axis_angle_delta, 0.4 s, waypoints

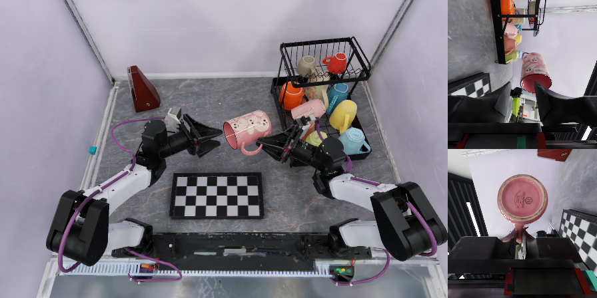R 251 -64 257, 48 87 10, -5 15 -99, 15. L 283 70 229, 54 -83 -16, 6 -16 99, 55. Camera -171 20 942, 50 3 -87, 1 -100 -3

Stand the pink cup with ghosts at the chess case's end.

right position: 0.0 0.0 0.0; rotation: -0.35 0.94 0.00 0.1; gripper: 0.0
left position: 0.3 0.0 0.0; rotation: -0.09 -0.03 1.00 8.4; gripper: 5.5
